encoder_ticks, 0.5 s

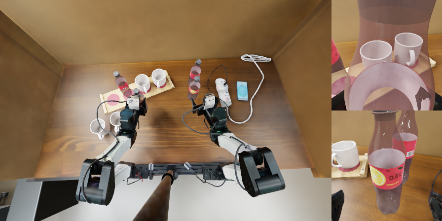R joints 13 86 25 47 -5 -1, 396 -139 158, 92 32 -23, 33 -95 0, 93. L joints -6 77 23 38 1 1, 388 203 162, 96 -12 -27, -12 -99 1, 59. Camera 56 25 879, 34 4 -94, 1 -100 -4
2198,3022,2333,2585,1988,2038,93,1978,2927,2311,2484,2059,2055,59

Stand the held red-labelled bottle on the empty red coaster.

2198,3022,2333,2585,1988,2038,94,2166,2884,2403,2374,2205,2089,18
